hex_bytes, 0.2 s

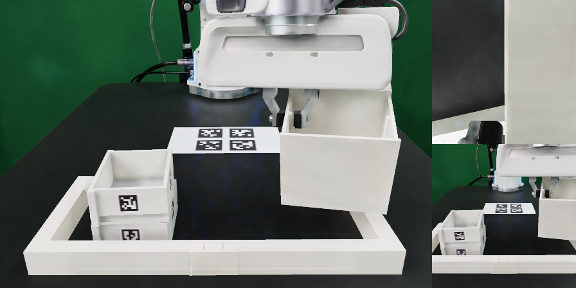R 80 154 439, 0 100 -10, 97 -3 -25, 8. Camera 296, -1 39 92, 100 2 0

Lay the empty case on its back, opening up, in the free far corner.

7E078E89E7C66D56EFFFF
